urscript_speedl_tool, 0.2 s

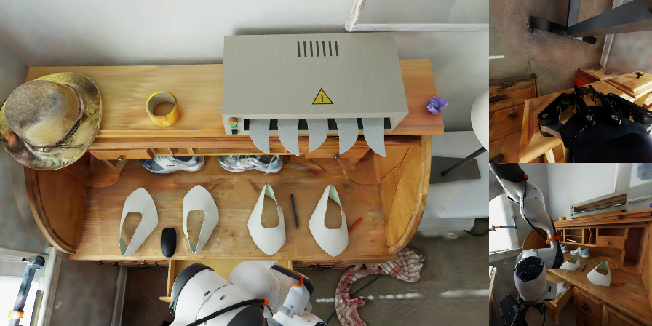R 48 1387 -82, -42 89 15, -91 -43 -1, 31. Camera 1435, -2 94 34, 100 2 0

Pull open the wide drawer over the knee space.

speedl(in_tool([0.085, -0.001, -0.006, -0.02, 0.23, 0.00]), a=5)
rq_move(255)
